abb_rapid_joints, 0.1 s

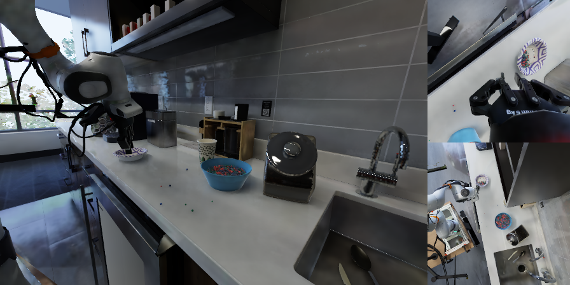R joints -5 -18 30 -158 38 160 40, 429 166 241, 30 20 -93, 70 61 36, 34. Camera -8 -443 433, 86 45 -23, 47 -88 3
MoveAbsJ [-5.2,-18.5,29.8,-158.2,37.6,159.9,40.2], vmax, fine, tool0;
g_MoveTo 34.5;

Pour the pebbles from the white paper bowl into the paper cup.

MoveAbsJ [-7.0,-14.8,35.2,-155.6,34.8,162.1,50.3], vmax, fine, tool0;
g_MoveTo 34.3;
